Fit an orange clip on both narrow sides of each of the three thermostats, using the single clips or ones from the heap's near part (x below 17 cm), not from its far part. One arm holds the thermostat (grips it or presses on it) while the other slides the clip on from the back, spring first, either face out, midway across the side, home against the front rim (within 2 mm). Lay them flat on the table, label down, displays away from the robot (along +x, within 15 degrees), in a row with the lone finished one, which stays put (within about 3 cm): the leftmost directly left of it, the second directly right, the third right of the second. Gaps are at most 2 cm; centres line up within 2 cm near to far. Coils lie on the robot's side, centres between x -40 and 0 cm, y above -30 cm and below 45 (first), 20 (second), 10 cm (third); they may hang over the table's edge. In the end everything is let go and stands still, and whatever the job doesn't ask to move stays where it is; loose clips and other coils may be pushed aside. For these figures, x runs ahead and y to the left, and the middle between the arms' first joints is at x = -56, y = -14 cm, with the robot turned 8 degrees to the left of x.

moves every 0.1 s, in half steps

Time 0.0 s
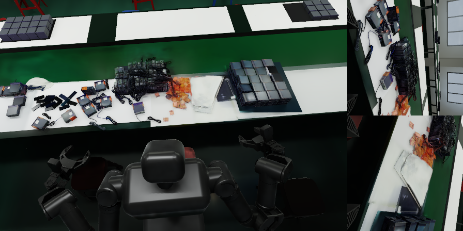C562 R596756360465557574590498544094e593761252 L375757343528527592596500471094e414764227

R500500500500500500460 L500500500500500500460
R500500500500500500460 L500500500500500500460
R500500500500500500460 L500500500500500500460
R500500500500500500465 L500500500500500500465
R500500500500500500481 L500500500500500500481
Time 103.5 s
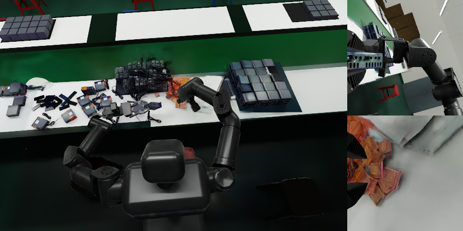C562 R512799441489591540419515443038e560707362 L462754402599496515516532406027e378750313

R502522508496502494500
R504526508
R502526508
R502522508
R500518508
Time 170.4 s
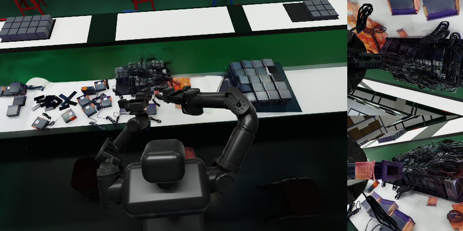C562 R470753427433551554513580441028e574682352 L461758431523556580486421560027e411768325

R517506511
R519508513
R519506513
R519508515
R521508519
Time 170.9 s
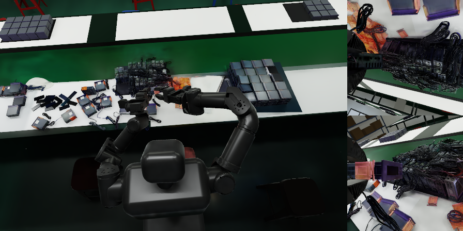C562 R470753427432551553514580441028e574682352 L461758431523556580486421560027e411768325

R523510519
R523510519
R523510519
R525510519
R517504511
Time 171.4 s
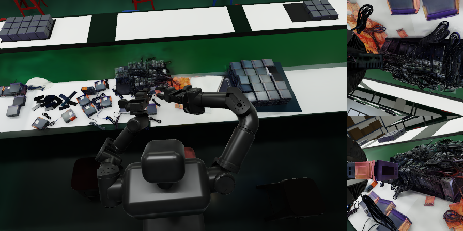C562 R472754429433551554513580441028e575683352 L461758431523556580486421560027e411768325

R518504509
R514502507
R514500505
R514500505
R512502505
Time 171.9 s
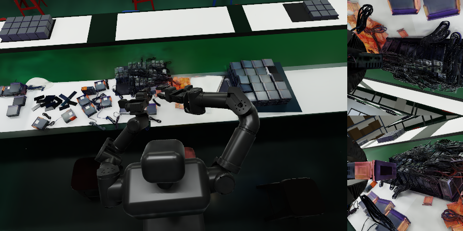C562 R473754429433551554513580441028e575683351 L461757431523556580486421560027e411768325

R508502504
R506502504
R504502502
R502500502
R500500502
R500500500
hold
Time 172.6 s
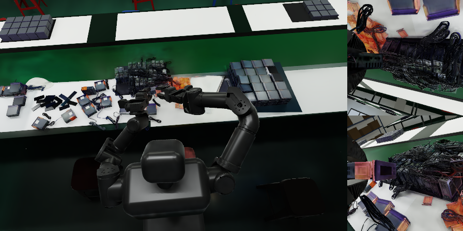C562 R473754429433551554513580441028e575682351 L461758431523556580486421560027e411768325

hold
hold
hold
hold
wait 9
R500500500500500500514
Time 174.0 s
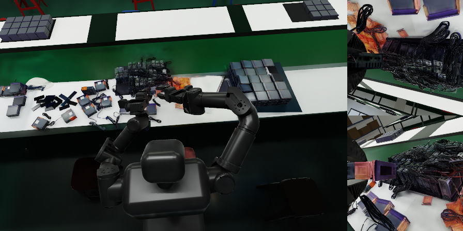C562 R473754429434551555513580441029e575682351 L461758431523556580486421560027e411768325

R500500500500500500511
R500498498500500500507
Le486488505
R502494492 Le484486507
R507490486 L504494498
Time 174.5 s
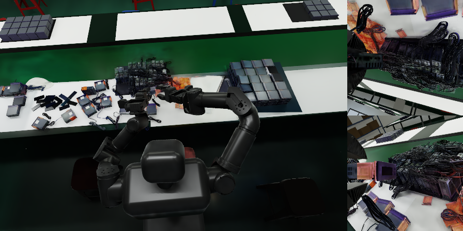C562 R473753428434551555513580441037e576682351 L461758431523556580486421560027e409766326

R509486482 L504498498
R511486481
R511488483498502502500 L500500498504502504490
R511490485498504502500 L500498496510506507490
R513502491494512504500 L500500492516510509490e465500478
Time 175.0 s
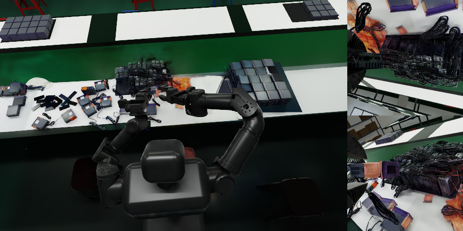C562 R477750425435551556510579439037e579679348 L461757431524552582490417555027e406767324

R514512497490520505500 L499506488517512513490e460502470
R514518499488524505500 L499506488521514515490
R514520501486524505500 L501506486523516515490
R512522499486524507500 L499508484521516517490
R514522503488526507500 L497506486523514517490
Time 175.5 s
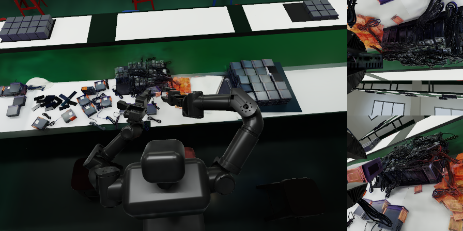C562 R482755426446555564489571430037e578680349 L461756428529537588509407536027e396767315

R512524501488524507500 L499506486523514515490
R510522503486524507500 L499510486521516515490
R514520505486524505500e484502507 L497508486523516517490
R512518505488524505500 L497510486523514517490
R516520507488526507500 L499510486523514515490
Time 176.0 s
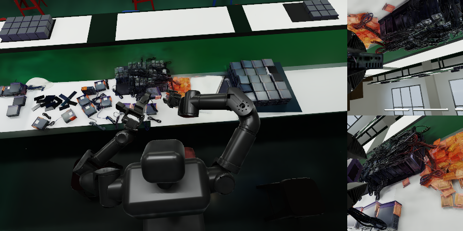C562 R486760426459560568468560427037e575682351 L462756425537521590527404511027e386764306

R514522507488524507500 L499510486521516515490
R514522507488524505500 L495512490521514517490
R514520505488526507500 L493512490523514517490
R514520505488524507500 L495512488523514517490
R514522505488524505500 L493512490521512517490
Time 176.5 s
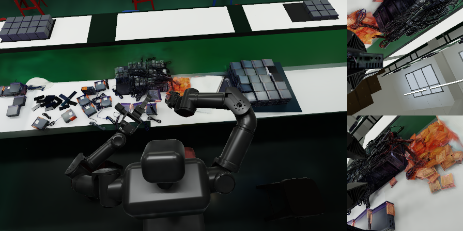C562 R490766428471566569447549430037e573685353 L462757421548507587541410485027e379759301

R514522507488524505500 L495512490521514515490
R512522507488524507500 L495512490523514515490
R516522507488526507500 L493512490523514517490
R514522505488524507500 L495510490523514517490
R512522507488524507500 L492506492523514515490
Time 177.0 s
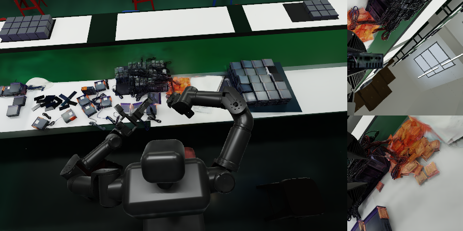C562 R494771428481573566431538439037e570688355 L462758418559497581549422462027e375756299

R512522507488524507500 L492504492523514515490
R512520507488524507500 L492506492523512517490
R514520507488524507500 L492504492523512515490e498498498
R512522507490524507500 L492504492523514515490
R512522507490524505500 L490502493523514515490
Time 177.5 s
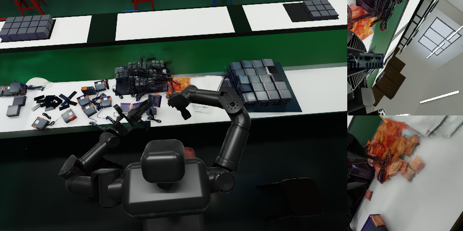C562 R498777430491579561416527452037e568692357 L463759414571490570552440439027e374754299

R512524505488524505500e486508505 L492500494523514515490
R512522507488524507500 L492500494525512515490
R518522507490524505500 L492500492525512515490
R518524507490524505500 L494498492523514515490
R514524505488522507500 L494494492525514515490
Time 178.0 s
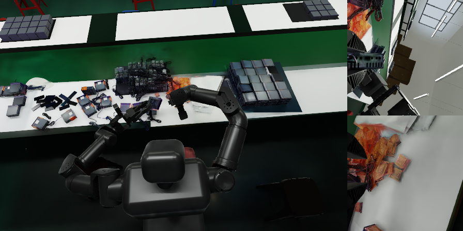C562 R502783430499585552406518469037e566695359 L463759411582487556549464420027e374753301

R514524507488524507500 L492492494525514513490
R514522507490524507500 L494492494525514513490
R512522507490522505500 L494492494525512513490
R506514504494514504500 L494494498514506507490
R506512504494512504500 L494494498514508507490
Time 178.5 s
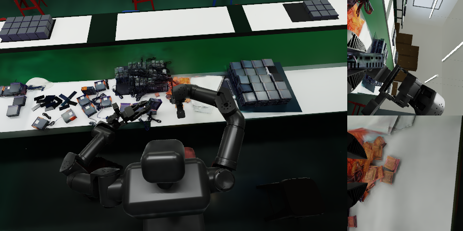C562 R506789431504590543401510487037e564700360 L462758408590488542541488409027e375753304

R508516502492516506500 L496492492519512511490
R508514504494514504500 L494490498516506509490
R506514504494514504500 L494490496514506507490
R506514504494514504500 L496492492516510509490
R508514504494514504500 L496492496516508509490
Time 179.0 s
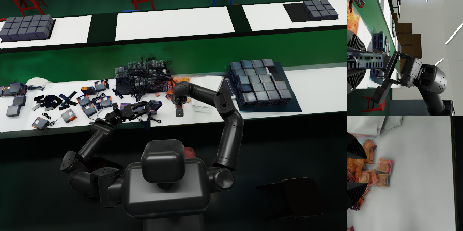C562 R508792432506593536400506500037e563703361 L462758406594492532533505406027e376752307

R504510502496510504500 L496492500512504505490
R502508502496508502500 L496492498510504505490
R504508502496510502500 L496492496510506505490
R504510502496510504500 L496490496512506505490
R504510502496508504500 L496492498510506505490
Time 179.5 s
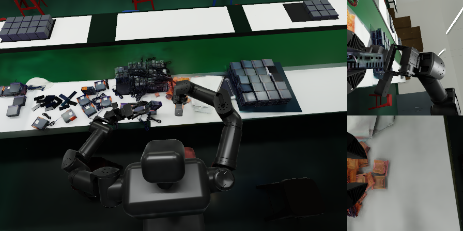C562 R509795432506595532400504507037e562705361 L462757405596494527528514405027e376752308

R504508504496508502500 L496492498510506505490
R502504502 L496494500506502502490
R500504500498504502500 L496494500506502502490
R502506500498506502500 L498494498506502502490
R502506502498506502500 L496492498506502502490
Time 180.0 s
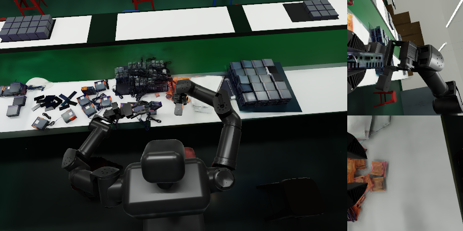C562 R511796432507596529401503513037e561707361 L462756404597496523523521405027e377751310

R502506502498506502500 L496494498506504502490
R502506502498506502500 L496492498506504502490
R500506502496504502500 L498492500506502502490
R500506502496504502500 L498494498508502502490
R502504502498506500500 L496494498506504502490
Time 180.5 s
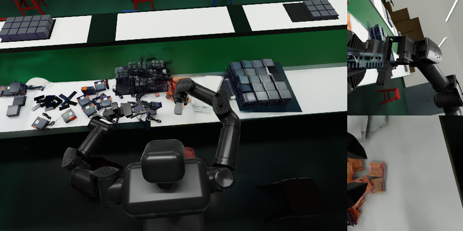C562 R511798433507596526402502518037e560708361 L462755403598498520519526405027e377751311

R502504500 L496494500
R498504500498504502500 L496494500506502500490
R500506500 L498496498506502502490
R502506502498504502500 L498494498506502502490
R500506500498504502500 L496492498506502502490
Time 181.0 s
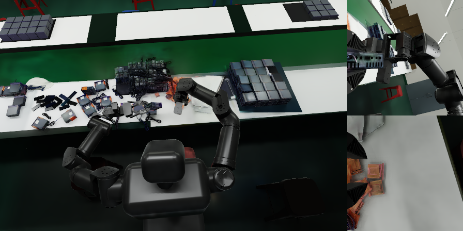C562 R512799433507597524402502521037e560709362 L462755403598500518517530406027e378751312

L496494500
L496494502
L496496500
L496496500
L498498500
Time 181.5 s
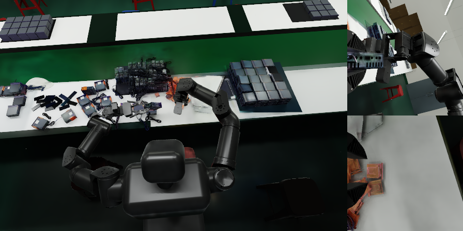C562 R512799433507597523402501522037e560709362 L462755402599500517516531406027e377751312

hold
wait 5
R502504502
R502508504
R504516504504500500500
R506522504
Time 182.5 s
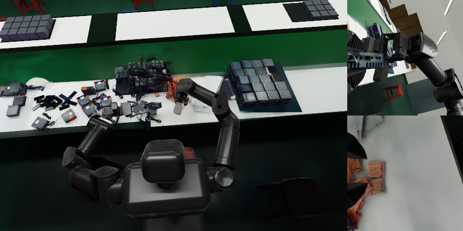C562 R512801434506597525403500522037e560710362 L462754402599500517516531406027e377750312

R508528500502500500500
R510526505504500500500
R508524504
R506526502
R506522504
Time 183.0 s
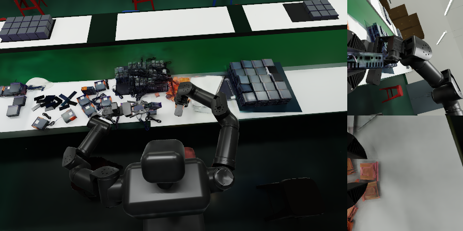C562 R513807435506596527403499523037e559713362 L462754402599500517516531406027e377750312

R504518502
R504512502
R502508502
R502506500
R502504498
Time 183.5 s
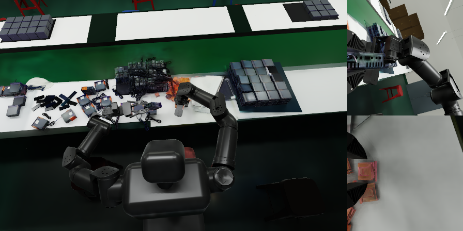C562 R513809436506596527403499523037e558715362 L462754402599500517516531406027e377750312

R502504498
R502506498
R502506498500498498494
R502504496500500498494
R502504496500500500494
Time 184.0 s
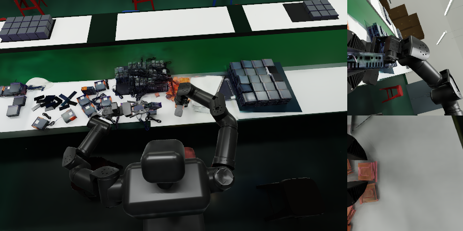C562 R513809436506596528403500523033e558715362 L462754402599500517516531406027e377750312

R500504496e504510498
R500504496e502510498
R498502496
hold
hold
